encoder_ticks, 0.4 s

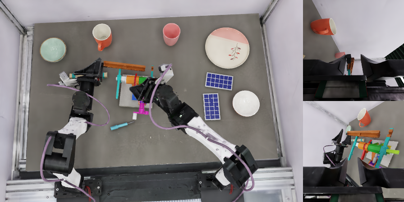R joints 40 90 69 1 1 51, 361 32 245, 71 60 -36, 19 -65 -73, 33. L joints -12 102 43 63 -4 -89, 487 182 207, 99 -13 4, -5 -1 100, 50. Camera -14 -11 1441, 26 -1 -97, -5 -100 0
2508,3071,2831,2058,2054,2624,33,1914,3213,2535,2766,1999,1035,50

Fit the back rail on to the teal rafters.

2508,3071,2831,2058,2054,2624,33,1926,3216,2515,2754,2028,1035,50
